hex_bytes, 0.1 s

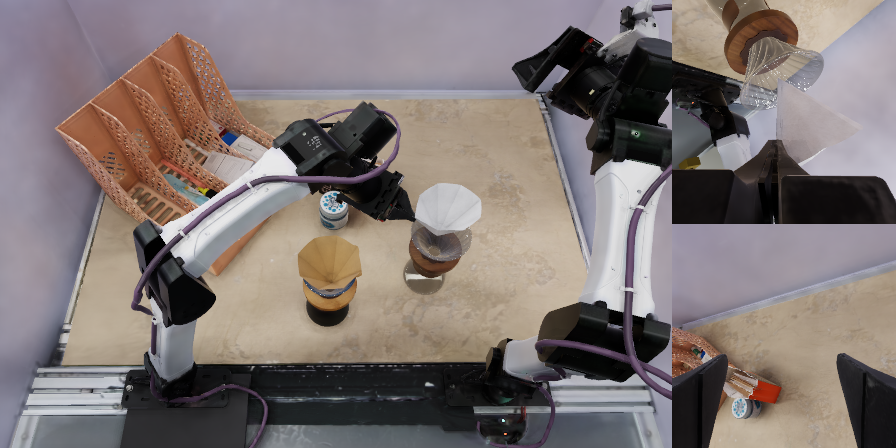R 338 559 586, -17 26 95, 87 49 2, 90. L 119 686 399, 53 84 12, 51 -43 75, 0. Camera 966, 0 88 48, 100 0 0

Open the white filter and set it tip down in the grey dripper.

8028047FF8008008000018027F78217ED7FD7EEFFF
